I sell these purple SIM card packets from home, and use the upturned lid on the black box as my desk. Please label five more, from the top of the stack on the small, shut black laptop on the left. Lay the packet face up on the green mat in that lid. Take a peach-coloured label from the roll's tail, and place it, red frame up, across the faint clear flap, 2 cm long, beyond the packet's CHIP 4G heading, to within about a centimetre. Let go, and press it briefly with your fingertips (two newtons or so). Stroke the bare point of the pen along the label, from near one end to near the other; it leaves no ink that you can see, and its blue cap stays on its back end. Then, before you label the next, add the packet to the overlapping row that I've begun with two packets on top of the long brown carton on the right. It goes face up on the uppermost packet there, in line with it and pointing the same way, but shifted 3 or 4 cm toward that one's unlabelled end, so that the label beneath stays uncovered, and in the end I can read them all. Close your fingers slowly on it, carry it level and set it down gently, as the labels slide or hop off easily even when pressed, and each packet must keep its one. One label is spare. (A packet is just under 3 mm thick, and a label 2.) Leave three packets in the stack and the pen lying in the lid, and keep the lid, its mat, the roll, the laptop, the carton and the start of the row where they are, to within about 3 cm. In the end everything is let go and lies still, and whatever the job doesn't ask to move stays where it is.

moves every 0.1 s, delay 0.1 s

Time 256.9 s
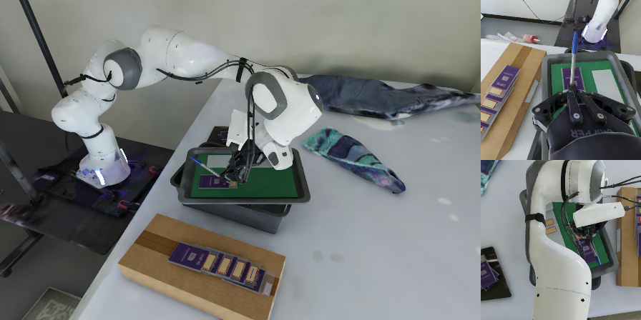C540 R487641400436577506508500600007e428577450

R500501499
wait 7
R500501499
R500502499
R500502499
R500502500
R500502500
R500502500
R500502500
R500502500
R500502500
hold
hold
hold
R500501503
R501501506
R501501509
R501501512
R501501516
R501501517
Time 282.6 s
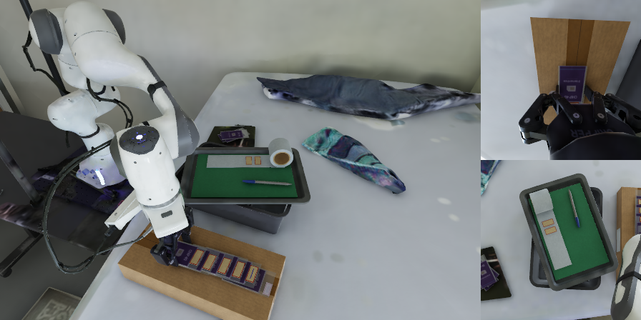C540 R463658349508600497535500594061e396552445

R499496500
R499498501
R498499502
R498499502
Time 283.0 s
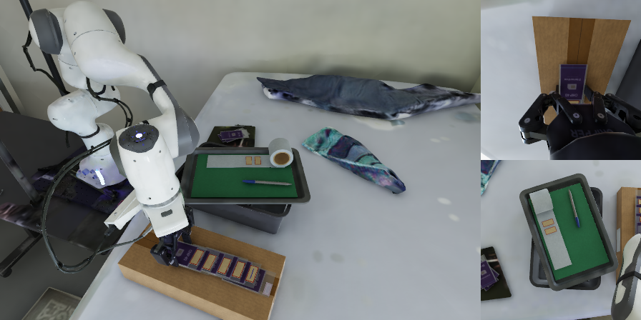C540 R464657348508600497535500594061e396552445

R498499502
hold
R499499501500500500508
R498499500499500500508
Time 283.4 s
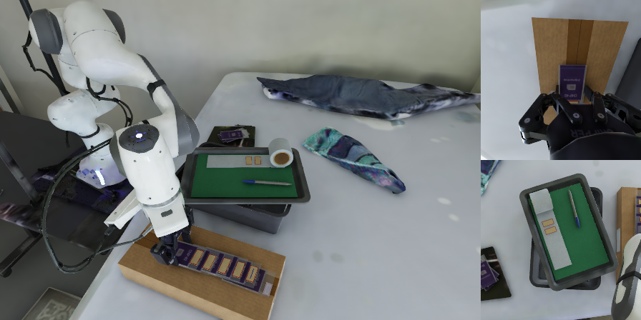C540 R463657349508600498535500594062e396552445

R499495500499500500506
R499491501
R499484501
R499478502
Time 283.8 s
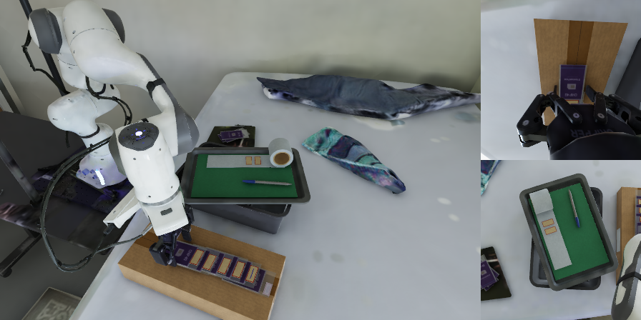C540 R463656349507600497535500594069e395551446

R500467504
R502459507
R505461519500499500500
R507466530500497500500
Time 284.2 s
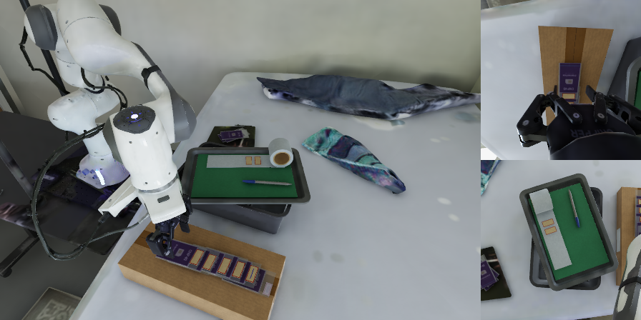C540 R463646350507600497534500594069e392549448

R508472539500496501500
R509484546501496501500
R508494551501496500500
R508501554501495500500
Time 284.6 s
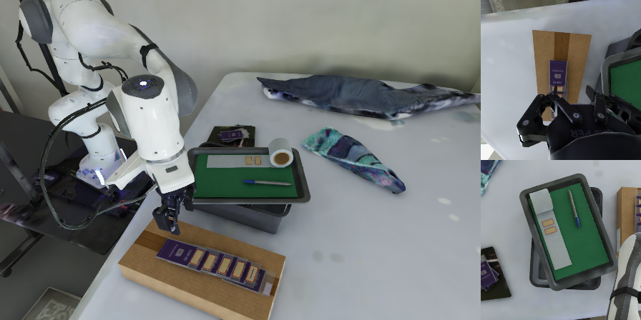C540 R466637359506600497531501595069e388546453

R504504542500496500500
R504504542500496499500
R505503543500496499500
R508503548499495499500
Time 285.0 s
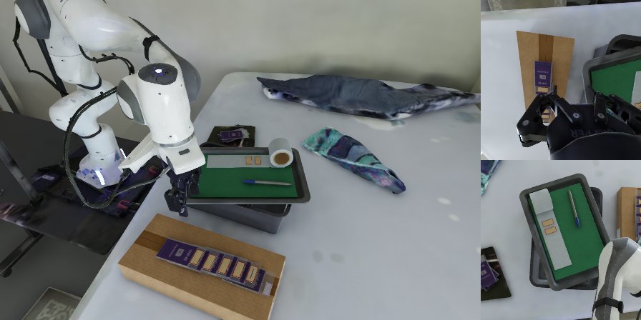C540 R468637372504600499526500596069e383543457

R507503539499496498500
R508503541499496498500
R508503542499496498500
R509503546498495498500
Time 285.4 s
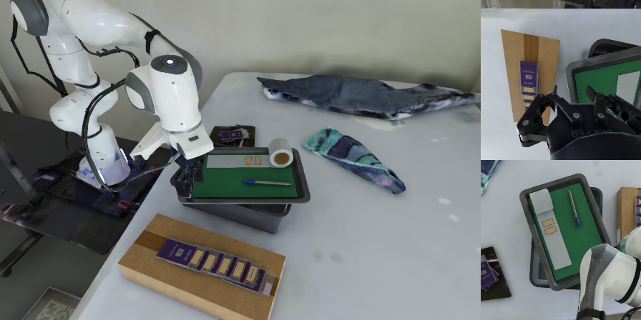C540 R470637384503600500522499598069e379542461

R508503537498496498500
R509503538498496498500
R509503540498496497500
R511503545498495497500
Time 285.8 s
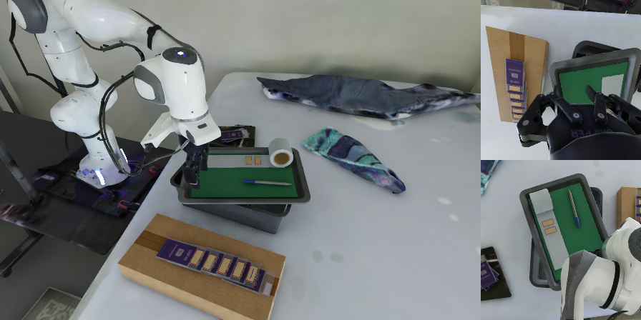C540 R472637395502600500517500598069e375541464

R509503537498496497500
R509503538498496497500
R509503539498496498500
R511504545499495498500
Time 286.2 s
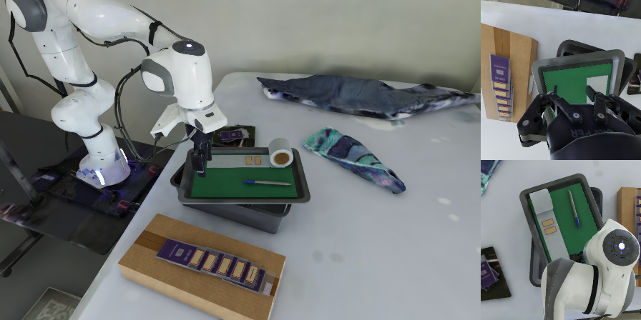C540 R475637407502600500513500599069e373540466

R509504536499496498500
R509504538499496498500
R508503539499496498500
R510503545499495498500
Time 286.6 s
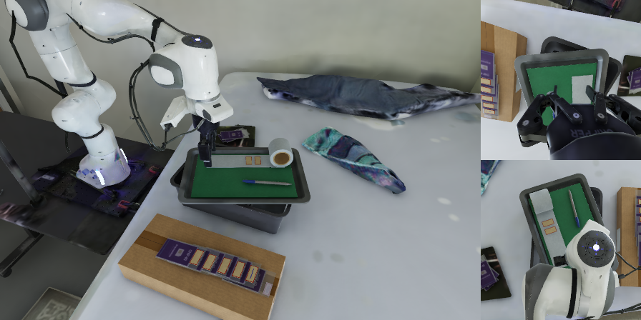C540 R478637418501600500508500600069e371540468

R508503537499496498500
R508503538499496498500
R508503540499496498500
R509503545499496498500
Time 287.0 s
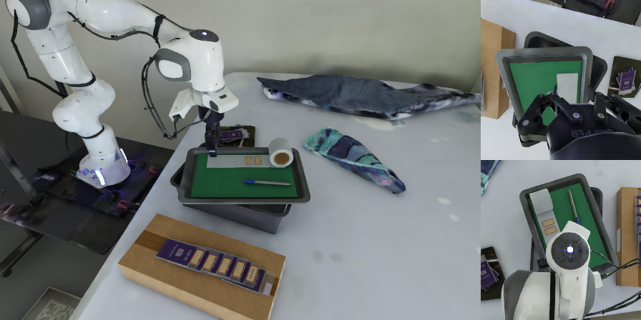C540 R480637430501600500504500600069e369540470

R507503537499497498500
R507504538499496498500
R508504540499496499500
R509505545500495499500
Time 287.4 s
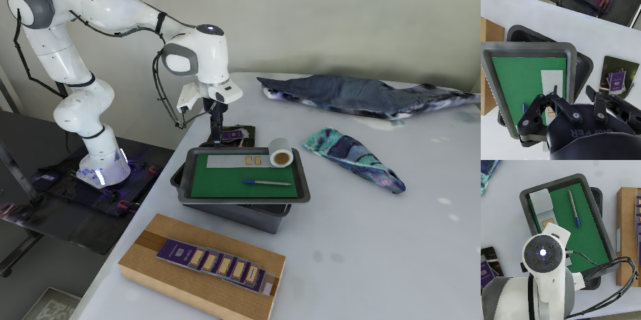C540 R482637441501600500500500600069e369539471

R508505537500496499500
R508508538500497499500
R508510540500497499500
R510513545501496499500
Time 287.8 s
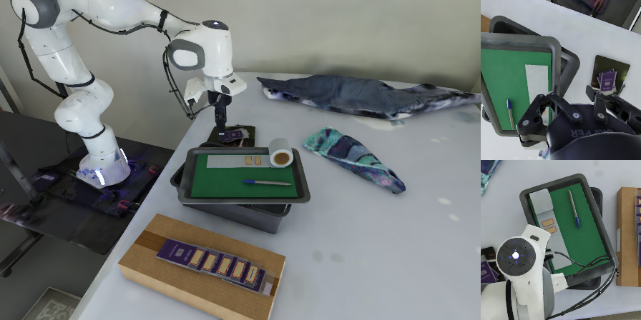C540 R485637452500600499495501600069e369539472

R509512537501497499500
R511516538501497499500
R513520539501498498500
R515524545501497498500
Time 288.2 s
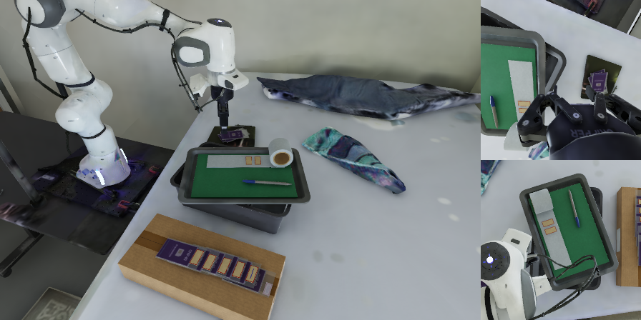C540 R486639463499600498491502600069e370539474

R513522537502498498500
R513525537502498498500
R514527537502499498500
R515530542502498498500
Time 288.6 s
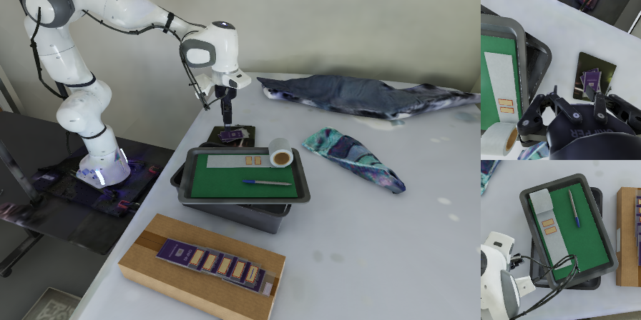C540 R488643473499600498488502599069e373540475

R513526536502499498500
R513529536502499498500
R513531536
R514535539502499498500
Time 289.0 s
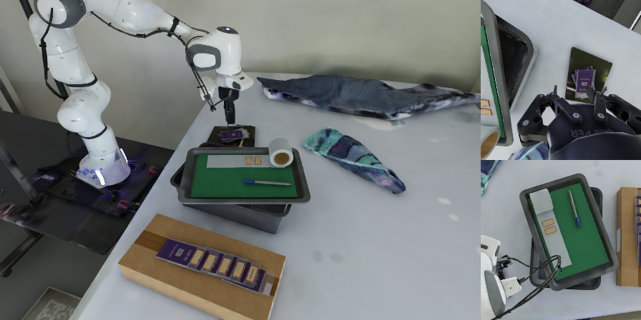C540 R490649482499600498486502599069e377540476

R511529532
R511529531
R512527528502499499500
R512525527
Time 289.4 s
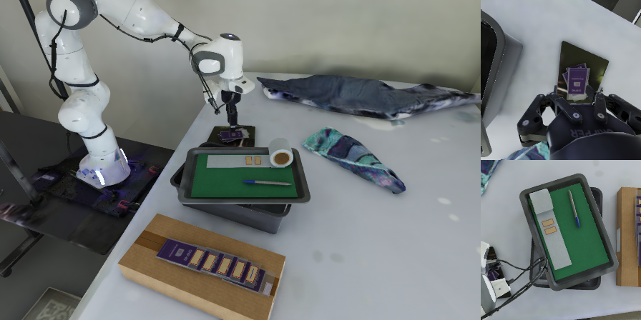C540 R491656491499600498485501599069e383542477

R511520521
R511518514
R511518509
R510517506
